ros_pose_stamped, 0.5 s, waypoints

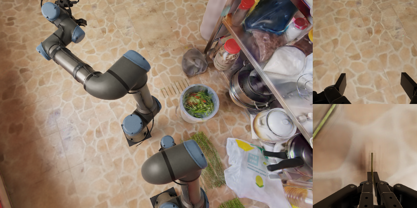R 149 88 29, 1 0 -100, -89 -45 -1, 5. L -77 930 490, 17 47 -87, 94 -33 0, 87. Camera 43 9 1406, 12 28 -95, 91 -41 0
right_pose: {position: {x: 0.1495, y: 0.0879, z: 0.0289}, orientation: {x: -0.851, y: 0.525, z: -0.002, w: 0.003}}
right_gripper: {position: 0.0049}
left_pose: {position: {x: -0.0765, y: 0.9296, z: 0.4903}, orientation: {x: -0.787, y: -0.560, z: -0.212, w: 0.149}}
left_gripper: {position: 0.0872}

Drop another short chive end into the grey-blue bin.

right_pose: {position: {x: 0.2139, y: 0.1757, z: 0.1529}, orientation: {x: -0.851, y: 0.526, z: -0.002, w: 0.003}}
right_gripper: {position: 0.0048}
left_pose: {position: {x: -0.0767, y: 0.9296, z: 0.4903}, orientation: {x: -0.787, y: -0.560, z: -0.212, w: 0.149}}
left_gripper: {position: 0.0873}
